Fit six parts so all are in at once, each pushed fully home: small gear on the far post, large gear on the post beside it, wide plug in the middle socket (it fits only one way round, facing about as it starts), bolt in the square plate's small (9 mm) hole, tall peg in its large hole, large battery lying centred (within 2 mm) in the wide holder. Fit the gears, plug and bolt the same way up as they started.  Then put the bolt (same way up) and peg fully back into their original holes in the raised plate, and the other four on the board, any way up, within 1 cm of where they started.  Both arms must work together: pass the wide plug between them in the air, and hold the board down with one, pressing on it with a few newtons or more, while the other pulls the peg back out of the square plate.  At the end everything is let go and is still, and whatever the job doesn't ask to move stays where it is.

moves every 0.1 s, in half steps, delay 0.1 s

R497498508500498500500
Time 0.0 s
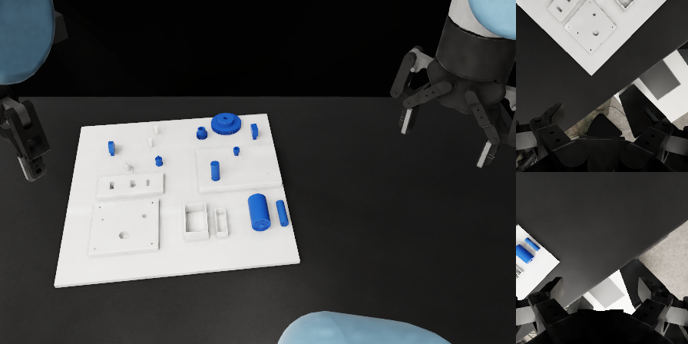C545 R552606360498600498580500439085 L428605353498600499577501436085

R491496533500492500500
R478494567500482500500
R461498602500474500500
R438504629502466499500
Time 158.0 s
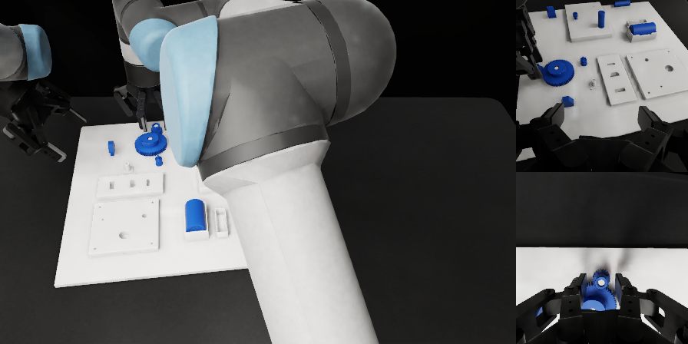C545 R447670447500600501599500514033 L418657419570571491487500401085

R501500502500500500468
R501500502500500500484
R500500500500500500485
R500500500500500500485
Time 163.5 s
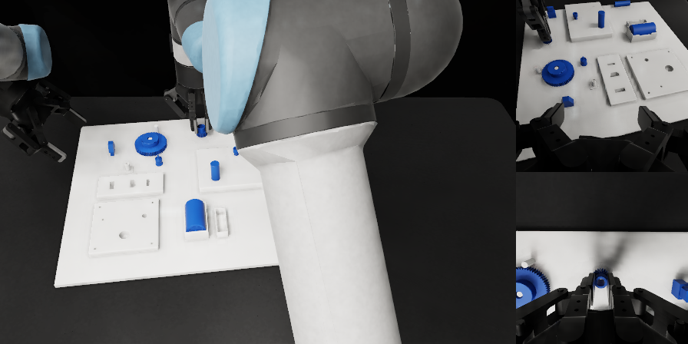C545 R470669446500600501599500514014 L418657419570571491487500401085

R499508498
R499506498
hold
R499502498500500500533
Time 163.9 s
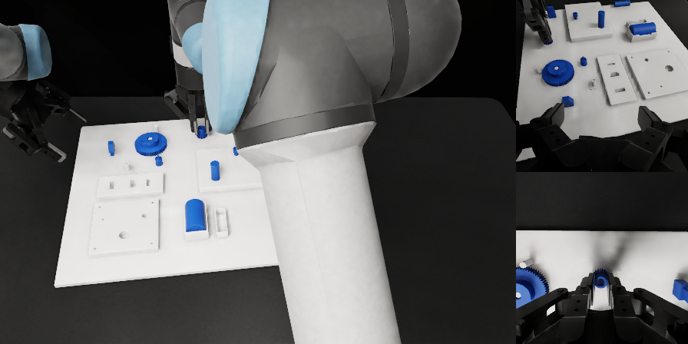C545 R470670445500600500599500514014 L418657419570571491487500401085

R500500500500500500533
R500496500500500500533
R500490500500500500522
R500476500500500500512
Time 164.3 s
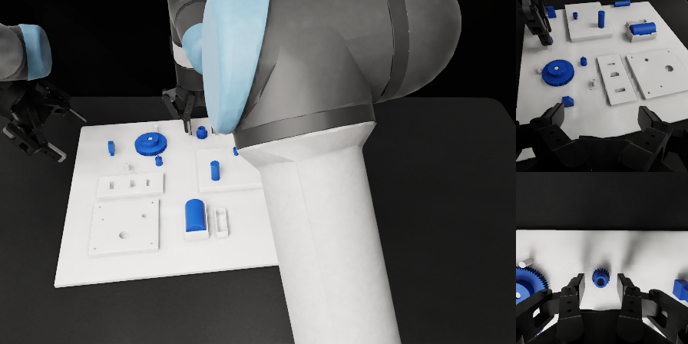C545 R470670445500600500599500513043 L418657419570571491487500401085

R498462501
R489454501
R482456499
R485468500
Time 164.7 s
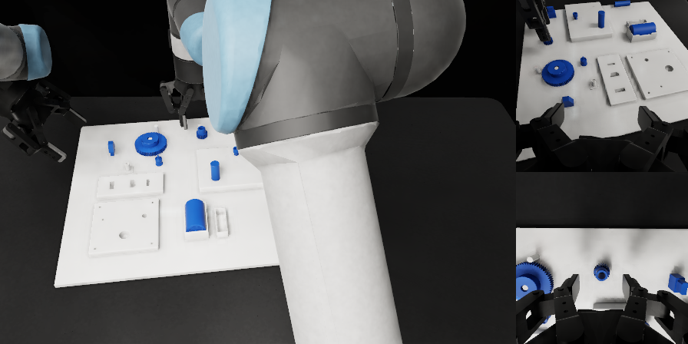C545 R469666445500600499599500513050 L418657419570571491487500401085

R494480501
R499488503
R497488503
R499490503
R499490503
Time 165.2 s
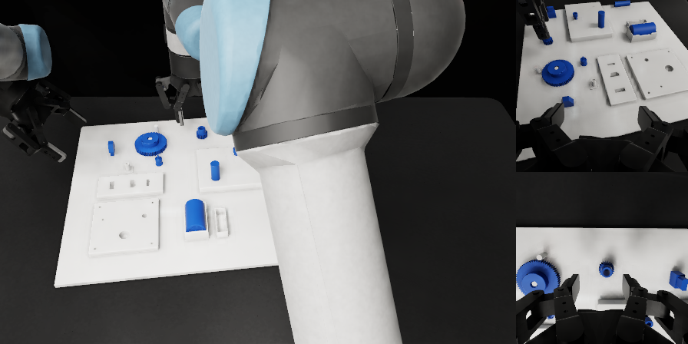C545 R468664444500600499599500513050 L418657419570571491487500401085

R498494501
R498496501
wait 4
R453508489
R367526464
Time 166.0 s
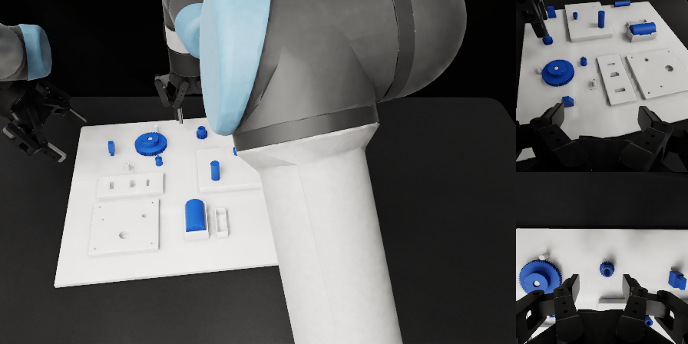C545 R467663445500600500599500513050 L418657419570571491487500401085

R333534449
R393528463
R469514486
R502508499
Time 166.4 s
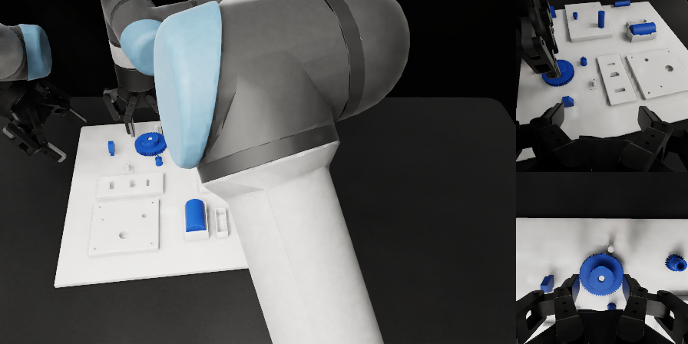C545 R445666438500600500599500514050 L418657419570571491487500401085

R502508499
R502508499
R502506499
R502504499
hold
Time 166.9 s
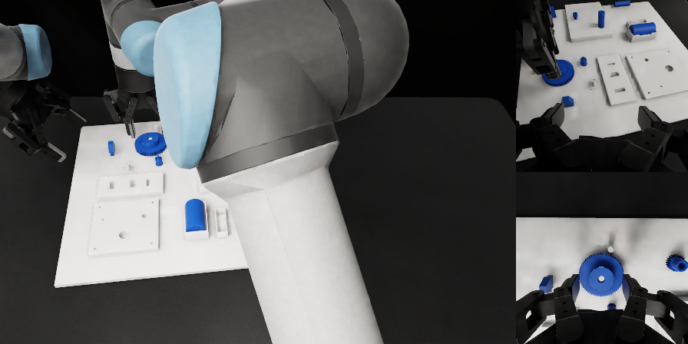C545 R445667438500600500599500514050 L418657419570571491487500401085

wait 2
R500510500
R500522500
R500528500
R502518499
R502506499
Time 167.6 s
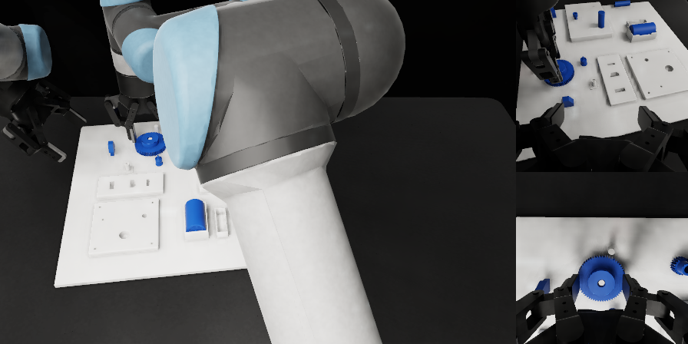C545 R445670438500600500599500514050 L418657419570571491487500401085

hold
hold
hold
R500500500500500500460
R500500500500500500460
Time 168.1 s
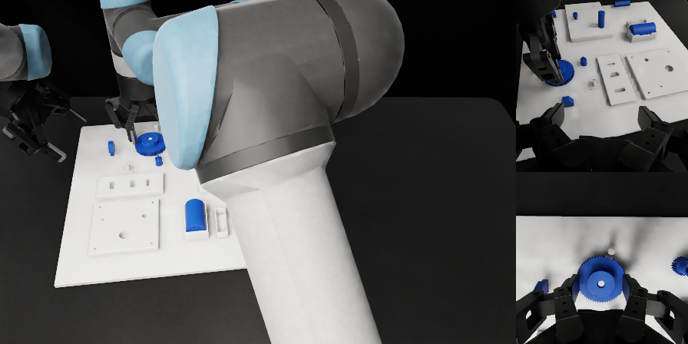C545 R445671438500600500599500514048 L418657419570571491487500401085

R501500502500500500460
R500500500500500500468
R500500500500500500469
R500500500500500500469
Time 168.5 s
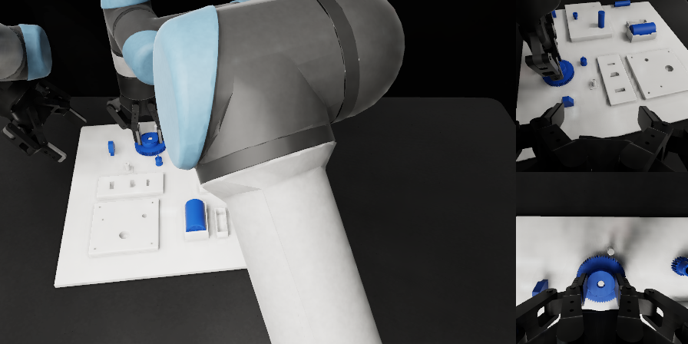C545 R445671438500600500599500514031 L418657419570571491487500401085

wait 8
R499496503
R499494503
R499492503
R499490503
R497486503
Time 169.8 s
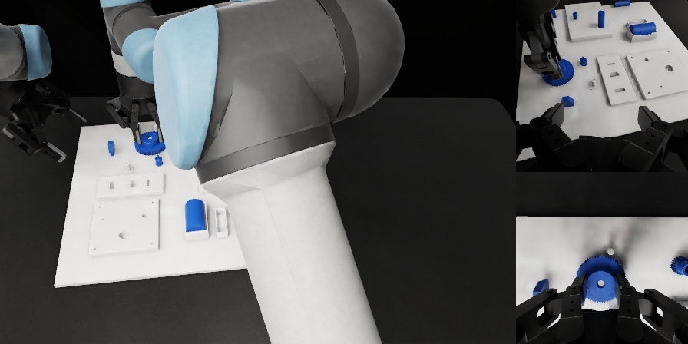C545 R445670438500600500599500514031 L418657419570571491487500401085

R497484503
R499482503
R499480503
R497478503
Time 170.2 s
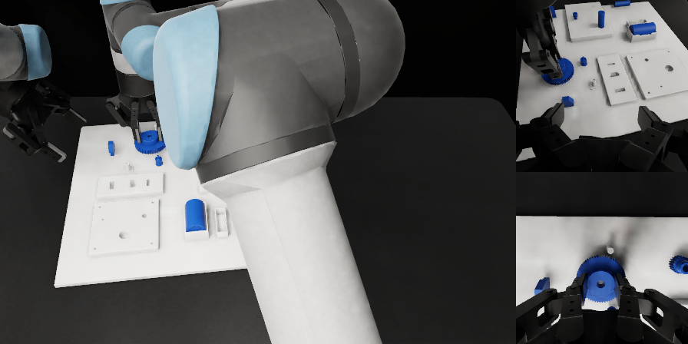C545 R445669438500600499599500514031 L418657419570571491487500401085

R497478503
R497478503
R497478503
R496472506
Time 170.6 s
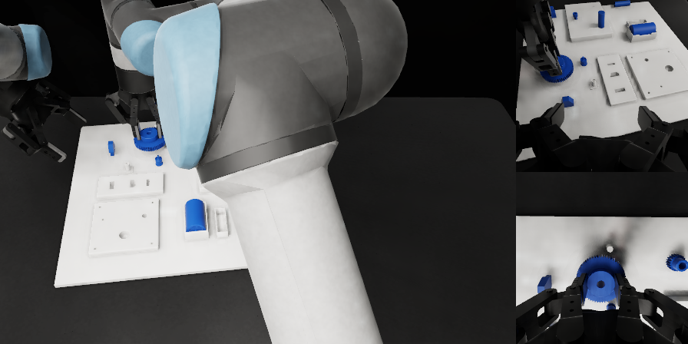C545 R445667438500600499599500514031 L418657419570571491487500401085

R496466506
R504454509
R514446511
R527440516
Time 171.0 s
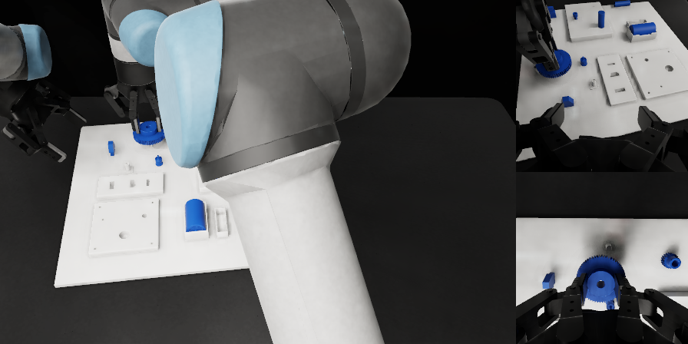C545 R446662438500600499599500514031 L418657419570571491487500401085

R533440520
R525456515
R509474509
R500488504
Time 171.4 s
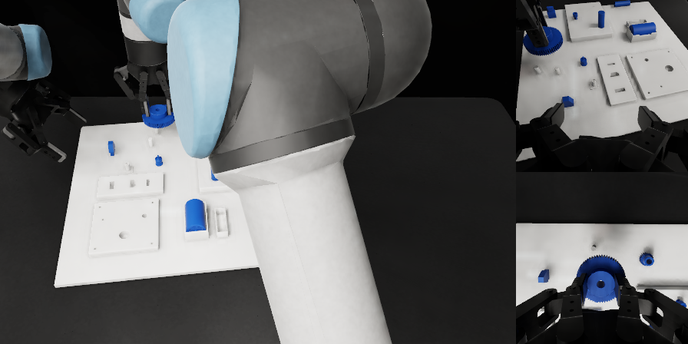C545 R451655441500600499599500514031 L418657419570571491487500401085

R499490503
R499490503
R499490503
R499494503
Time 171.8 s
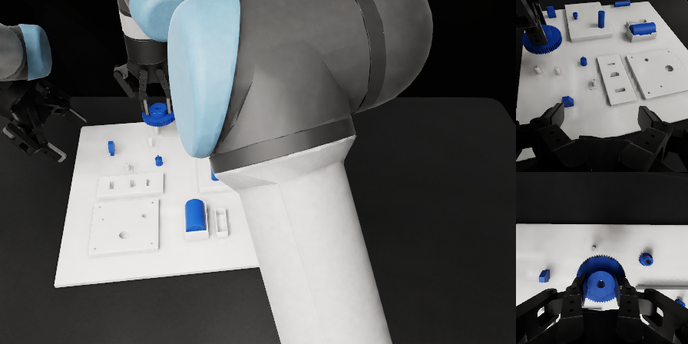C545 R451654441500600499599500514031 L418657419570571491487500401085

R498496501
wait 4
R562522533
R681564582
R730582595
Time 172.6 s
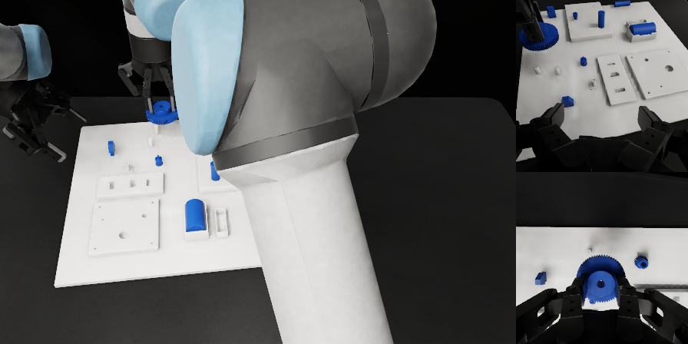C545 R457656445500600500599500514031 L418657419570571491487500401085

R653558555
R548524513
R500512496
R500512496
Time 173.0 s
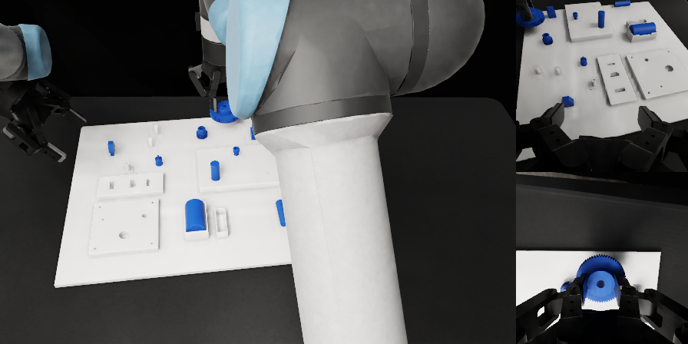C545 R481663455500600501599500514031 L418657419570571491487500401085

R501508497
R501506497
R499504498
hold
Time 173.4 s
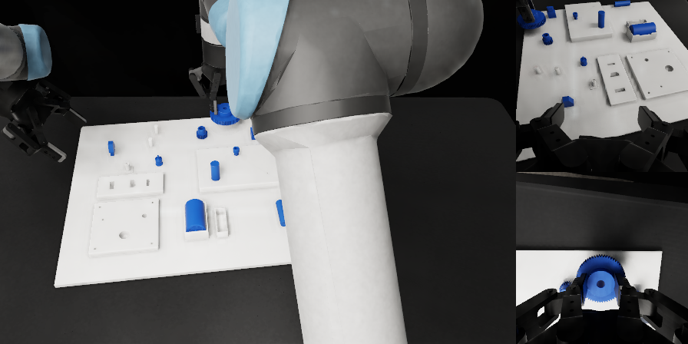C545 R481664454500600500599500514031 L418657419570571491487500401085

hold
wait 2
R500512500
R498536501
R498546501
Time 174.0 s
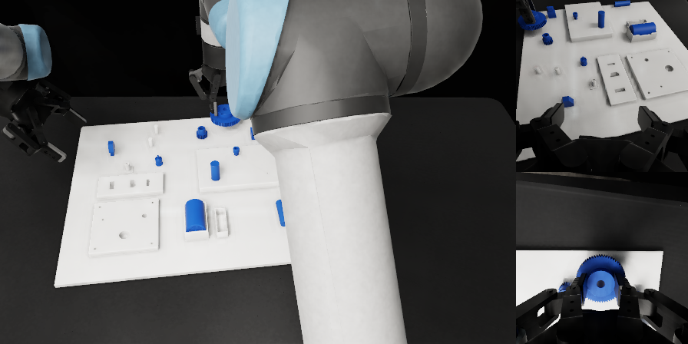C545 R481666454500600500599500514031 L418657419570571491487500401085

R500530500
R499510498
hold
hold
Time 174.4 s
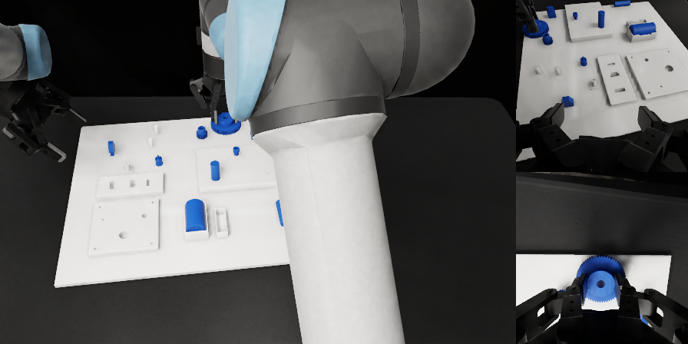C545 R481671454500600500599500514031 L418657419570571491487500401085

hold
R499500498500500500533
R499500498500500500533
R499496498500500500533
R499490498500500500523
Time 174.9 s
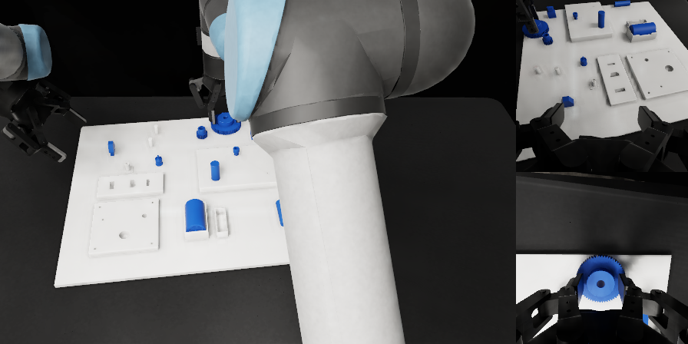C545 R481671454500600500599500513047 L418657419570571491487500401085

R500476500500500500532
R500462500500500500521
R498460501503492501519
R499466498503484501506
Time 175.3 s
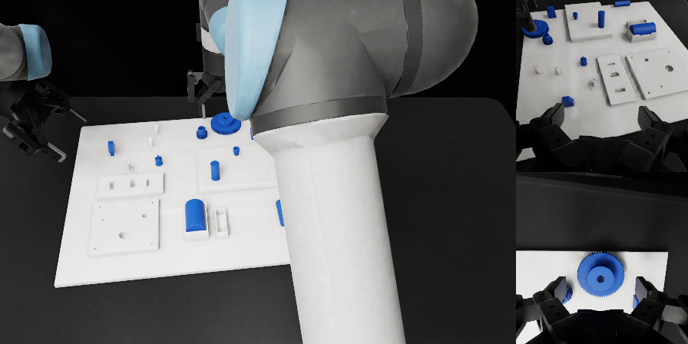C545 R481668454500600499599500514081 L418657419570571491487500401085

R498470496503470501500
R497472493500460500500
R497472493500454500500
R496472491500454500500
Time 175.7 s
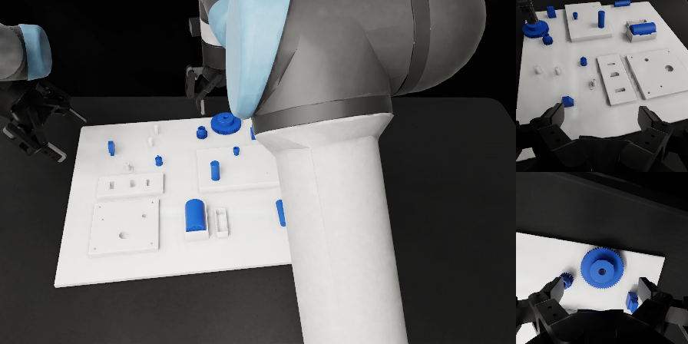C545 R481664453500600499594500533084 L418657419570571491487500401085

R497470493503456501500
R498470490503456501500
R497472488503456501500
R496472486502456499500
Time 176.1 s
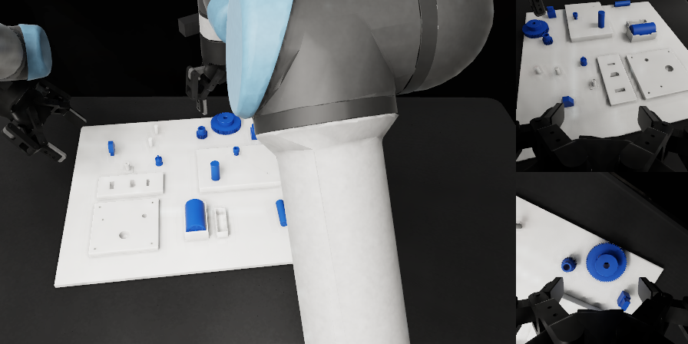C545 R481660451500600500581500558084 L418657419570571491487500401085

R496472486500456500500
R496472486500456500500
R496472486500454500500
R497472484503454501500
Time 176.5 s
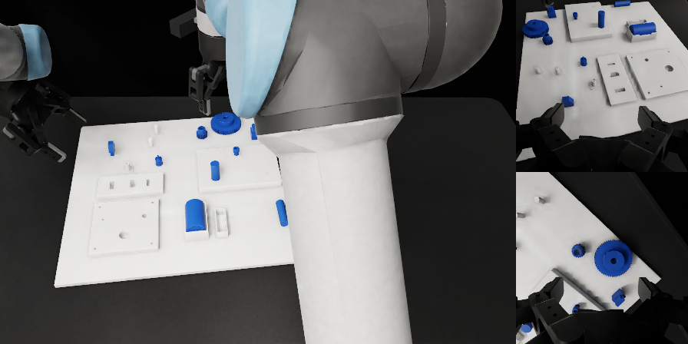C545 R481657448500600499562501579084 L418657419570571491487500401085

R497472484503456501500
R496474482503456501500
R497472484502456499500
R498474481500454500500
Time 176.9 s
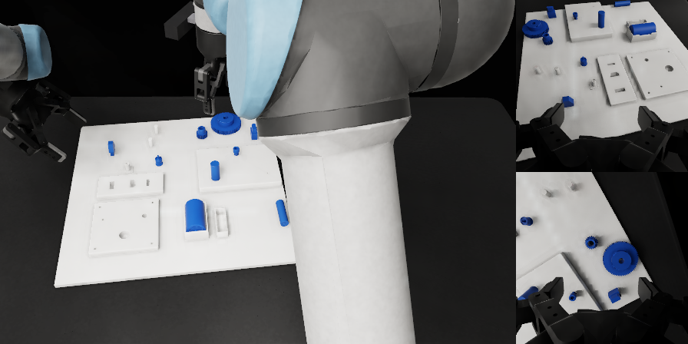C545 R480653445500600500537500593084 L418657419570571491487500401085

R499480487500472500500
R498488495500488500500
R498492501
R498492501
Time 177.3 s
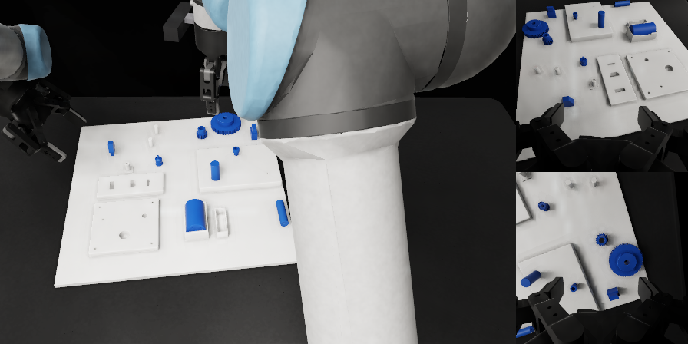C545 R480651443500600499522501598084 L418657419570571491487500401085

R498494501
R498494501
R501494502
R501494502
R501496502
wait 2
R496502491502498499500
R486510460500492500500
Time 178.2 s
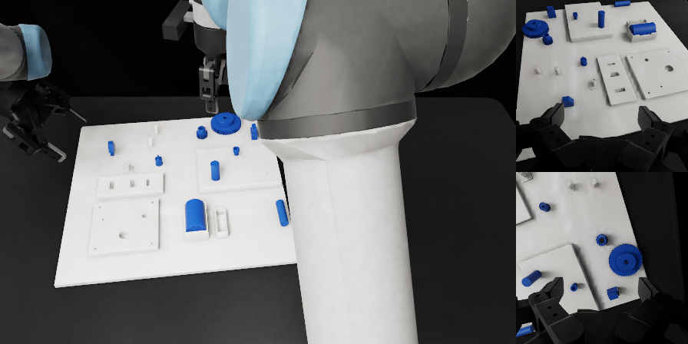C545 R480650443500600500522500598084 L418657419570571491487500401085

R474524415500484500500
R466536373500476500500
R463544343500470500500
R469546327500468500500
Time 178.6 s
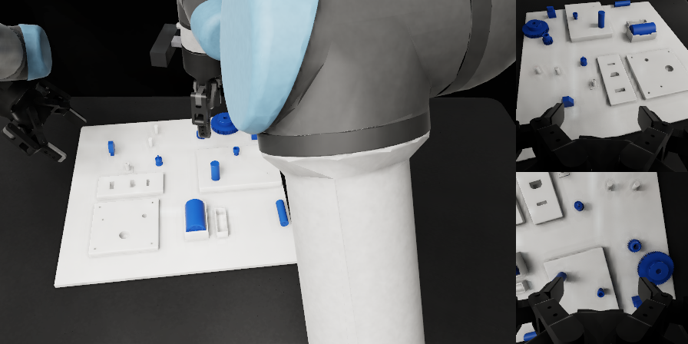C545 R475655427500600500511500599084 L418657419570571491487500401085

R480546322500468500500
R490542335500472500500
R497536365500476500500
R501524411500484500500
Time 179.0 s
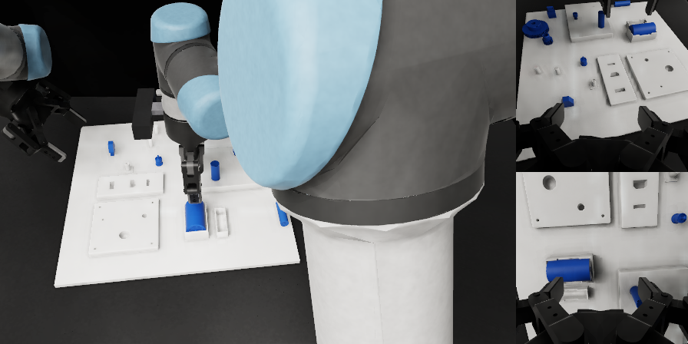C545 R472662396500600500492500600084 L418657419570571491487500401085

R501512458500492500500
R501504488
R500504496
R501504497
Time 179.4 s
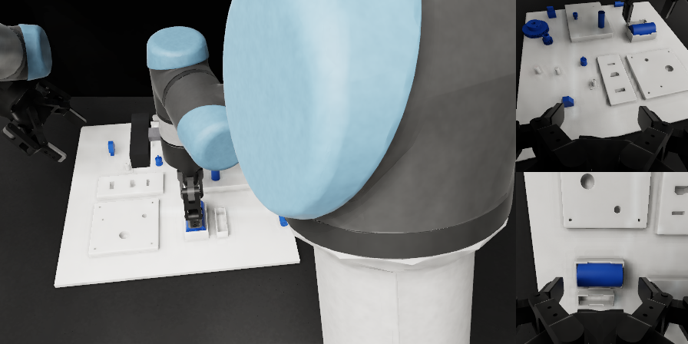C545 R472664388500600501487499599084 L418657419570571491487500401085

R501504497
R501504497
R501504497
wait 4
R500510500
R500524500
R500530500
R502520499
R502506499
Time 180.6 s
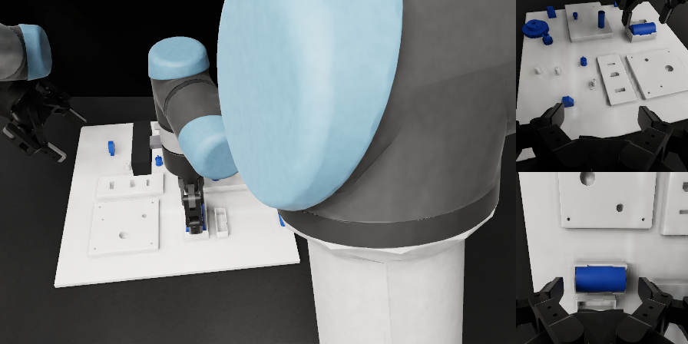C545 R472668388500600501487499599084 L418657419570571491487500401085

hold
hold
hold
R500500500500500500460
R500500500500500500460
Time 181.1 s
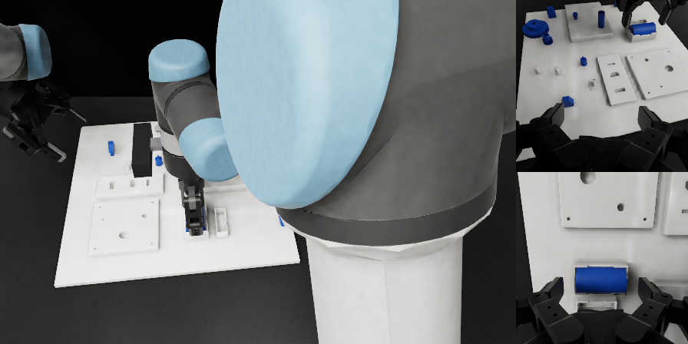C545 R472669388500600500486500599083 L418657419570571491487500401085

R500500500500500500460
R500500500500500500460
R500500500500500500460
R500500500500500500460
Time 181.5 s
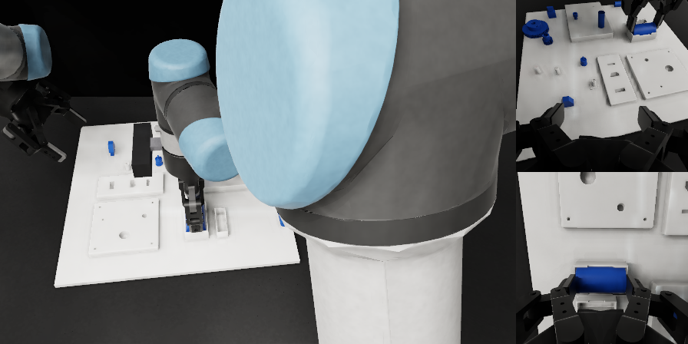C545 R472669388500600500486500599054 L418657419570571491487500401085

R500500500500500500460
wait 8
R498498501
R499496503
R499492503
R497488503
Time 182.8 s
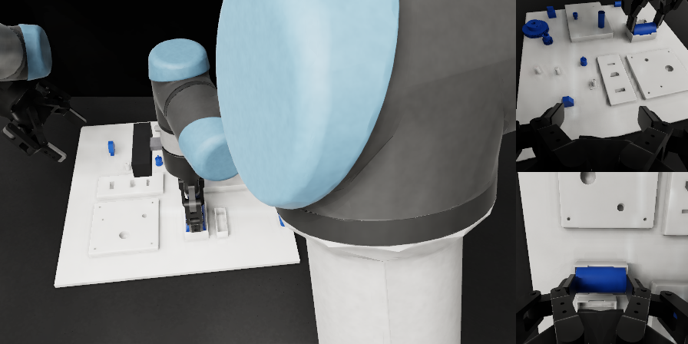C545 R472669388500600500486500599054 L418657419570571491487500401085

R497484503
R497484503
R496484502
R497484503
